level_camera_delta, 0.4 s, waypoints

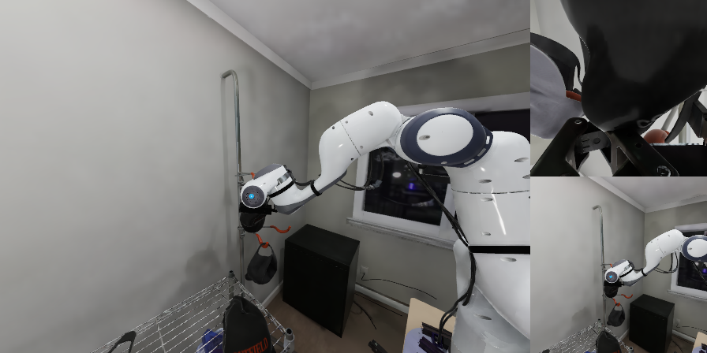R -45 187 827, -2 13 99, -100 -9 -1, 65. Camera 633, 0 16 99, 100 0 0

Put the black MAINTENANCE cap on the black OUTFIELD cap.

R501496500503492499483
